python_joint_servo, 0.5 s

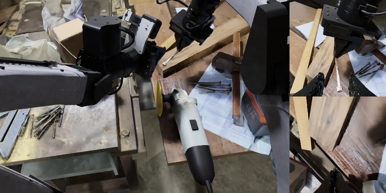R joints 20 136 133 -72 -13 51, 473 -15 125, 15 29 -95, -48 -82 -32, 4. L joints -20 81 38 25 14 7, 385 44 188, 78 -55 -31, -58 -81 -3, 31. Camera -83 0 567, 63 12 -77, 11 -99 -6
right.servo_j([0.348, 2.378, 2.322, -1.264, -0.221, 0.896])
right.gripper.move(0.004)
left.servo_j([-0.345, 1.419, 0.664, 0.436, 0.240, 0.114])
left.gripper.move(0.031)

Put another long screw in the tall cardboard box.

right.servo_j([0.348, 2.313, 2.351, -1.290, -0.242, 0.992])
right.gripper.move(0.000)
left.servo_j([-0.362, 1.533, 0.713, 0.481, 0.210, 0.073])
